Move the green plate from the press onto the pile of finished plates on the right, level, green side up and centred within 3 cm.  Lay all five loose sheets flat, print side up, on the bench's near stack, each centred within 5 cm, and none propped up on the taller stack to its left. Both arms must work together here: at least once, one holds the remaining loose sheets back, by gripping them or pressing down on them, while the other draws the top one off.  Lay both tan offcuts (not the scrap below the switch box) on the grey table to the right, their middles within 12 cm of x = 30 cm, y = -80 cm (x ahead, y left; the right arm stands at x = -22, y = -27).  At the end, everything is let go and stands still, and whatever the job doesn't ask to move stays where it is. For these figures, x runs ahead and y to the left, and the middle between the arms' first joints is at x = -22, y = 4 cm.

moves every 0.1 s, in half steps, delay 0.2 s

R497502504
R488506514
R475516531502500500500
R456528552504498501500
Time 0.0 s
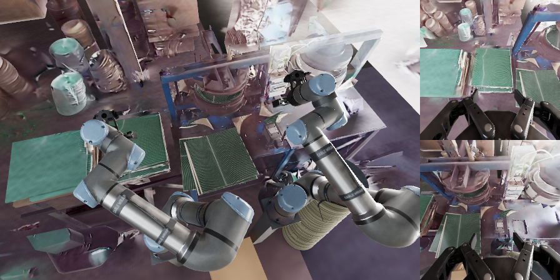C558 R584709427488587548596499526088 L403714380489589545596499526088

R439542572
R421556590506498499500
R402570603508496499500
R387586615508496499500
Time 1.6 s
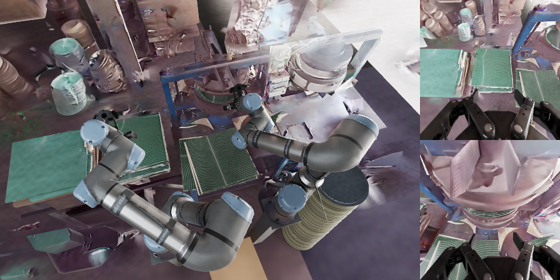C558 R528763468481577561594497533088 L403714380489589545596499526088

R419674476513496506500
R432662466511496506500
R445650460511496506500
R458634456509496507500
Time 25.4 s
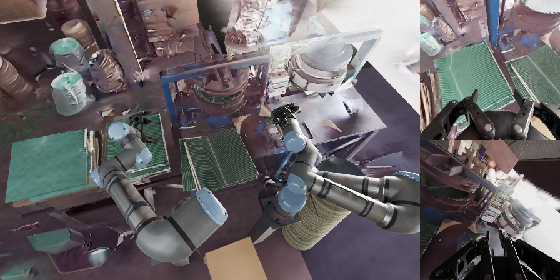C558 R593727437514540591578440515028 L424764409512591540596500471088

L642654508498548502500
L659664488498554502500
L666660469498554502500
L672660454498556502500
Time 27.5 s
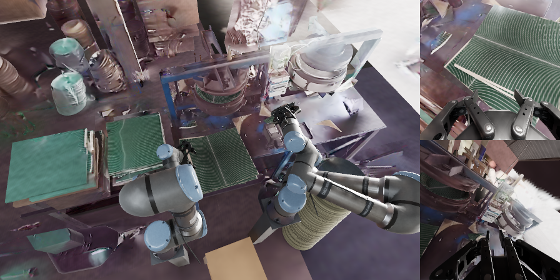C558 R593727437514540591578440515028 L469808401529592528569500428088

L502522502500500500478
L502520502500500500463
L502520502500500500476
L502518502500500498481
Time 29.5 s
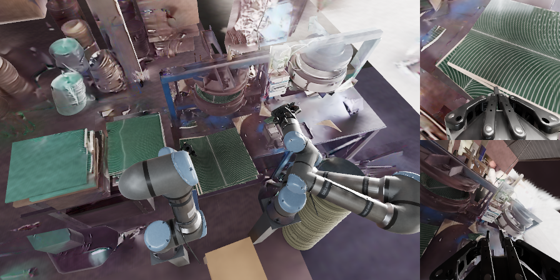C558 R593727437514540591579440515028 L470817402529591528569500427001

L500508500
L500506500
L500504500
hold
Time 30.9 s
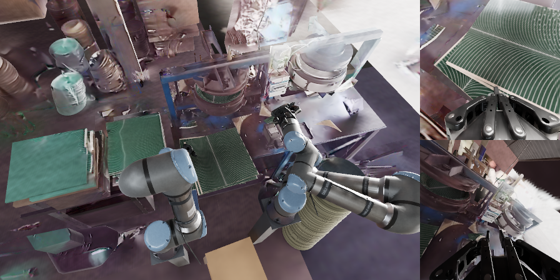C558 R593727437514540591579440515028 L470818402529591528569500428001

hold
hold
hold
hold
hold
hold
L500502500
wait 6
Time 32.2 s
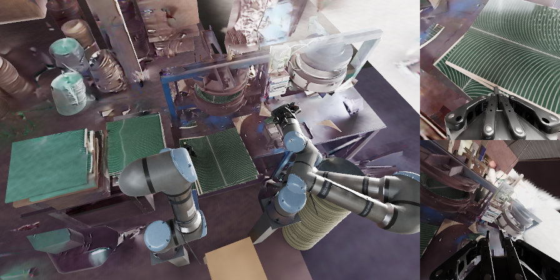C558 R593727437514540591579440515028 L470819402529591528569500428001

hold
hold
L500502500
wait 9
R490504501
R463518503496494497500
R421542503489488494500
R370572502481482489500
R320606490474474484500
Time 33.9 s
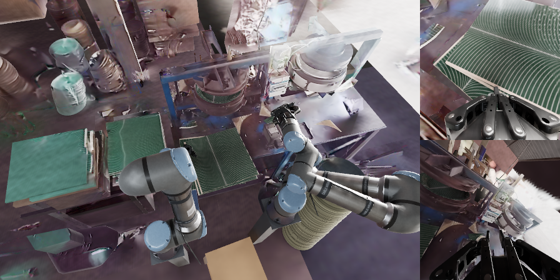C558 R589729438512541590578440517028 L470819402529591528569500428001

R278638470469470479500
R318614470474476482500
R302636446473474476500
R291658418472472470500
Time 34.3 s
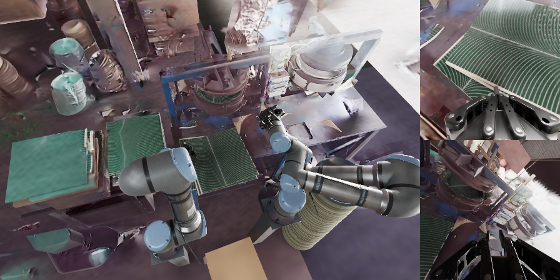C558 R566742436506551586571437532028 L470819402529591528569500428001

R333630426477478475500
R323656396477476466500
R327674364480476459500
R367642384485480466500
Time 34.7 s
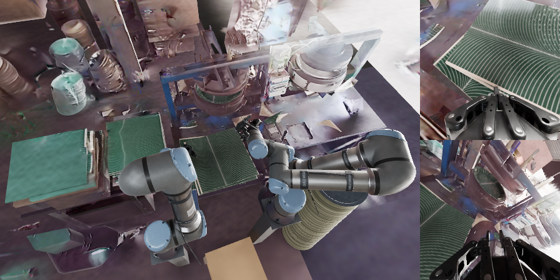C558 R544760426503559581559434546028 L470819402529591528569500428001

R375660357490478458500
R394666335499478451500
R424632366502484460500
R441638350510482455500
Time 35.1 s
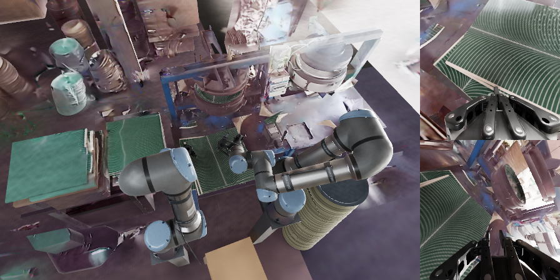C558 R527779410507562578542428554028 L470819402529591528569500428001

R464634343521482452500
R483632336531480450500
R503618339545478452500
R519594353557476458500
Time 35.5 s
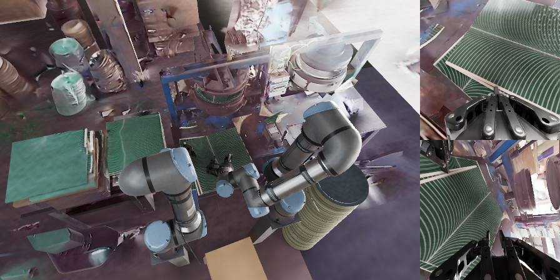C558 R521796391512555582523418552028 L470819402529591528569500428001

R530568373563472467500
R535542394568470475500
R534520414569470486500
R530502430564470493500
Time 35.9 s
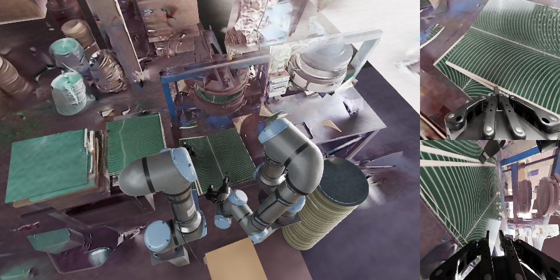C558 R523806376511535593505406535028 L470819402529591528569500428001

R524490445557472498500
R518486458548476501500
R512486469536482501500
R507490481524488501500
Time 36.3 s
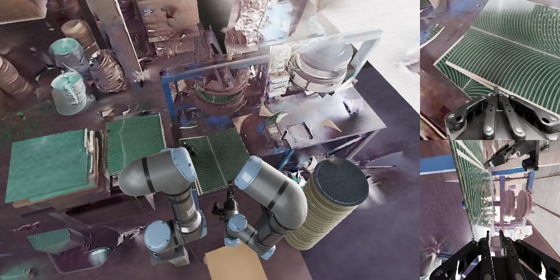C558 R527806367500510599500401510028 L470819402529591528569500428001

R504494488514494502500
R503496494506496501500
hold
hold
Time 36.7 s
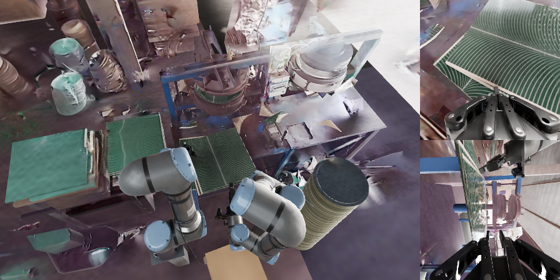C558 R528805365495501600500400501028 L470819402529591528569500428001

hold
hold
hold
hold
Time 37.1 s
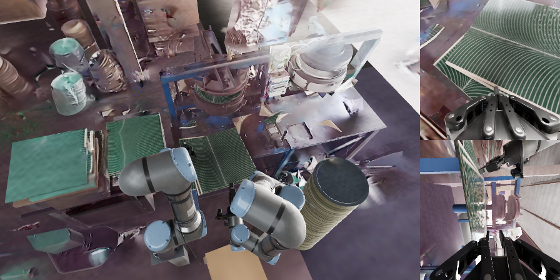C558 R528805365494500600500400500028 L470819402529591528569500428001

hold
R502510502
R501520504
R503530507
R505538509
R505542509
R505544511
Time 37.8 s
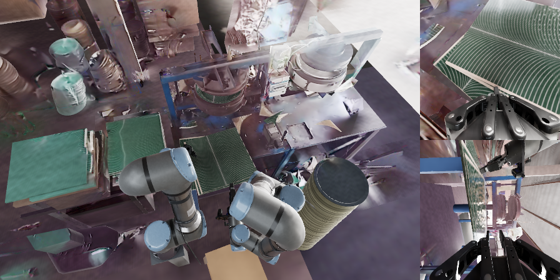C558 R528808366494500600500400500028 L470819402529591528569500428001

R505546511
R505546511
R505546511
R505544511
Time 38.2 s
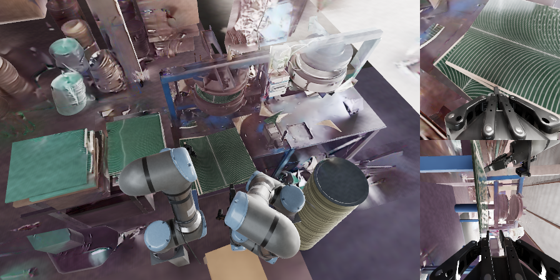C558 R529812367494500600500400500028 L470819402529591528569500428001

R503536508
R500530512
R500524516
R497520518
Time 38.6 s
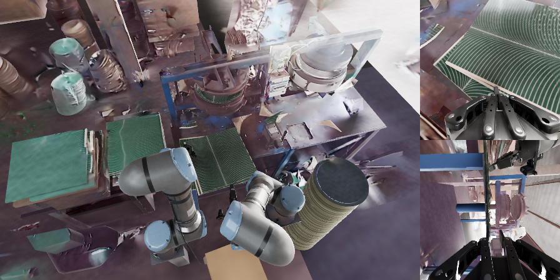C558 R529818368494500600500400500028 L470819402529591528569500428001

R495514521
R495510523
R493506523
R493504523
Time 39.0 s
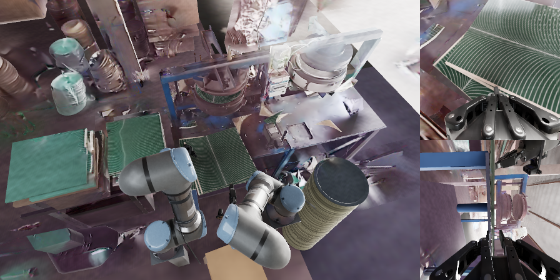C558 R529820370494500600500400500028 L470819402529591528569500428001

R495502518
R496502516
R496502516
R496502516
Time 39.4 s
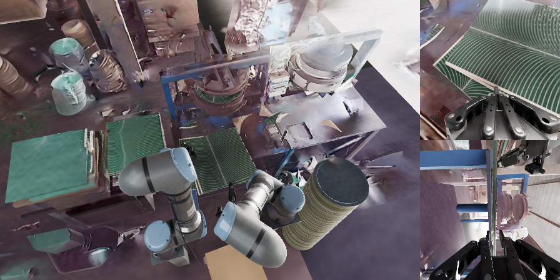C558 R528820372494500600500400500028 L470819402529591528569500428001

R496502514
R496504514
R496504512
R497502510
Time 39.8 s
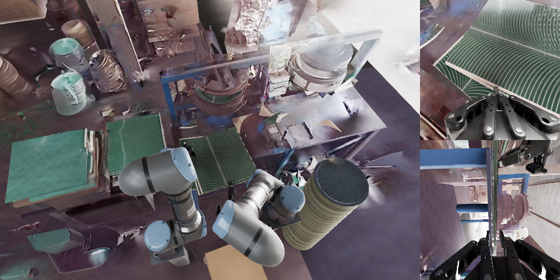C558 R528820374494500600500400500028 L470819402529591528569500428001

R497504508
R497504506
R497506504
R497508504
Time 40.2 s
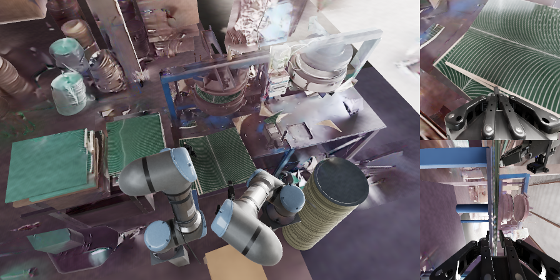C558 R527821375494500600500400500028 L470819402529591528569500428001

R498508502
R500508502
R500508502
R500508500
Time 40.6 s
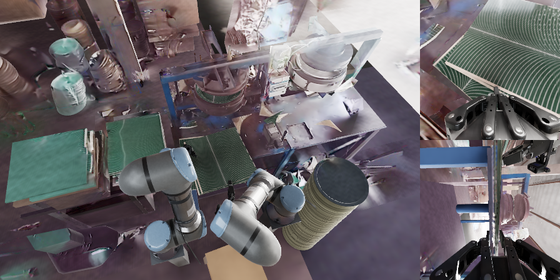C558 R527821376494500600500400500028 L470819402529591528569500428001

R500510500
R498510500
R498510500
R498508500
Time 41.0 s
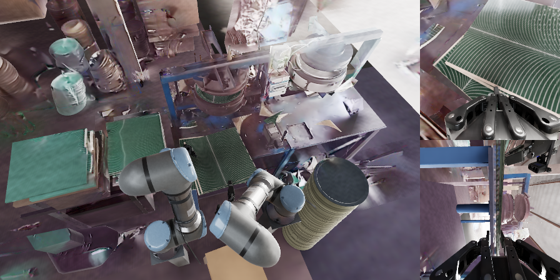C558 R527822376494500600500400500028 L470819402529591528569500428001

R498506500
R498504500
hold
hold
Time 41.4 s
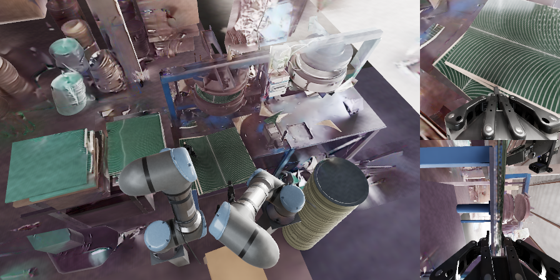C558 R527823376494500600500400500028 L470819402529591528569500428001

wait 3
R503502492
R510500487
R517500478
R522500471
R527500467
R529500466
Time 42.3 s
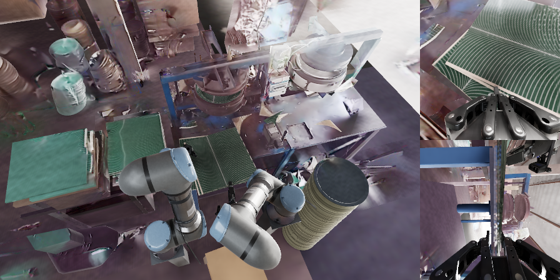C558 R529823374494500600500400500028 L470819402529591528569500428001

R529502466
R527502467
R520496475500500500491
R512492484500500500490
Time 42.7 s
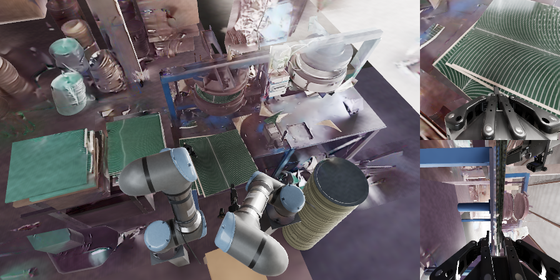C558 R532823369494500600500400500028 L470819402529591528569500428001

R507486491500500500482
R503482494500500500482
R503482496500500500479
R500480498500500500482
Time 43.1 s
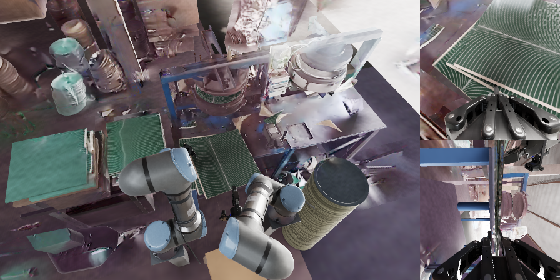C558 R534822368494500600500400500018 L470819402529591528569500428001

R500486498500500500488
R500490498500500500491
R512480500
R524468501500502500500
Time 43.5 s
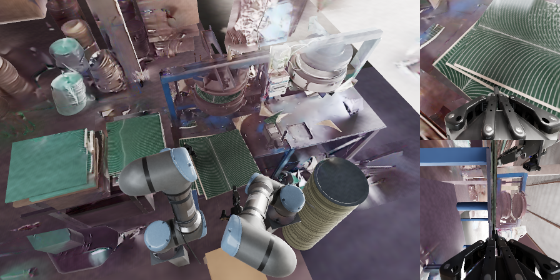C558 R534820368494500600500400500003 L470819402529591528569500428001

R550440505500514500500
R570416508500524500498
R576410509500530500498
R574412508500530500498
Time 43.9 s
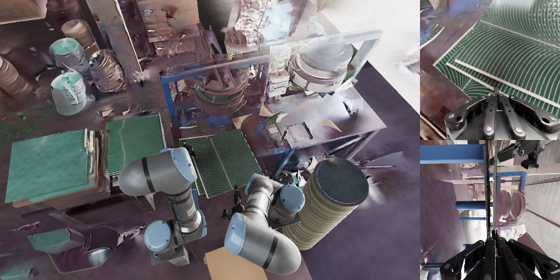C558 R539813368499500600500400500003 L470819402529591528569500428001

R553434508500522500498
R536458505500516500498
R520476503500508500498
R510488501
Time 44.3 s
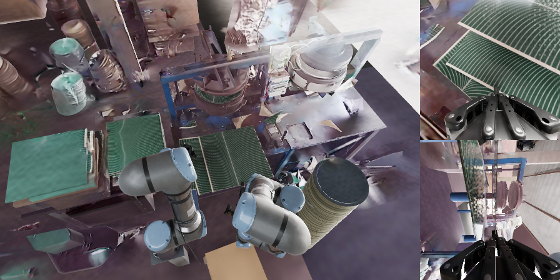C558 R546805369508500600500400500003 L470819402529591528569500428001

R506494501
hold
hold
hold
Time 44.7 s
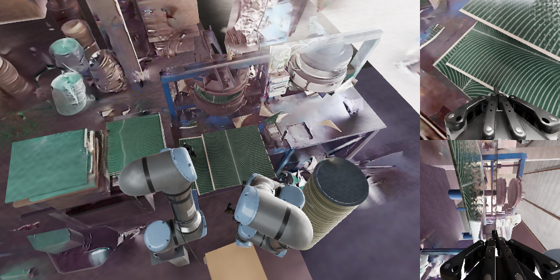C558 R547804369510500599500400500003 L470819402529591528569500428001

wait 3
L496480497
L492458497
L478418497
L462380499
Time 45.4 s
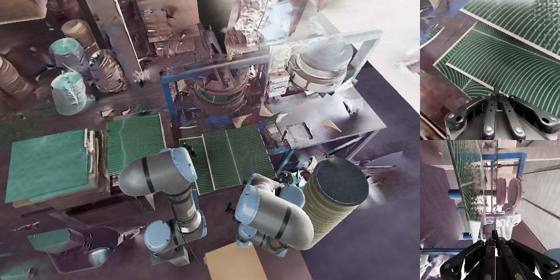C558 R547804369510500599500400500003 L470818402530592527569499427001

L433364501500504502500
L407358501500506502500
L385360500500508502500
L405394501500506502500
